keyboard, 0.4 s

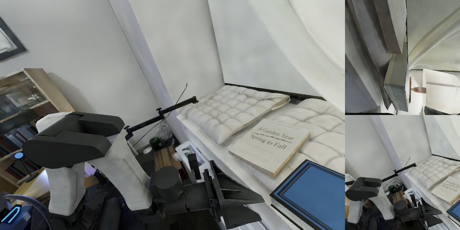R 52 343 146, 99 13 1, 13 -99 -1, 73. Camera 446, -17 43 88, 93 37 0

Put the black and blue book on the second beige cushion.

> d7 f9 s1
